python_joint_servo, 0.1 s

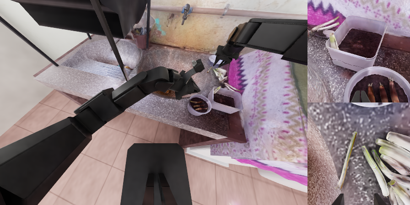R joints -86 43 99 -70 -107 -50 61, 678 -363 60, 15 -6 -99, -41 -91 0, 27. L joints 41 -11 -57 102 53 -23 -47, 441 -157 112, -1 -92 -38, -100 1 0, 1. Torso joints 60. Base. Camera 217 26 398, 50 0 -87, 0 -100 0
right.servo_j([-1.498, 0.749, 1.734, -1.224, -1.868, -0.872, 1.056])
right.gripper.move(0.027)
left.servo_j([0.710, -0.196, -0.987, 1.777, 0.924, -0.405, -0.821])
left.gripper.move(0.001)
torso.move(0.060)
base.move(0.000, 0.000, 0.000)

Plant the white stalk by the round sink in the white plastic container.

right.servo_j([-1.496, 0.687, 1.715, -1.076, -1.847, -0.869, 1.140])
right.gripper.move(0.028)
left.servo_j([0.711, -0.196, -0.985, 1.777, 0.924, -0.405, -0.821])
